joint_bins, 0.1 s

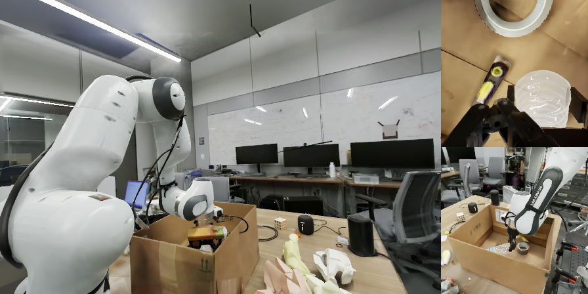R joints 14 25 1 -137 18 171 -39, 509 136 93, 14 10 -98, -64 77 -1, 58. Camera -91 -386 538, 82 57 3, 57 -82 -6

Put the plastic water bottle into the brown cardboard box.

127 130 129 129 128 130 128 55
